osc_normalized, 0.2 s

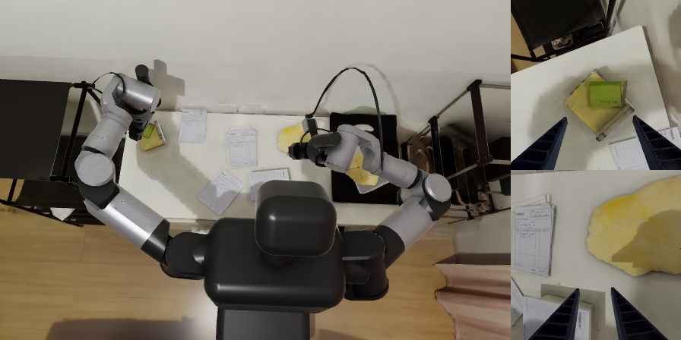R 370 -80 78, 32 39 -87, 18 -92 -35, 38. L 442 441 97, 8 24 -97, 95 -32 0, 80. Camera -40 56 1189, 30 0 -96, 3 -100 1

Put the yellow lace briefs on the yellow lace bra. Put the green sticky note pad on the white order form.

[0.118, -0.130, -0.010, -0.044, -0.055, 0.015, 0.27, 0.000, 0.000, 0.000, 0.000, 0.000, 0.000, -0.56]
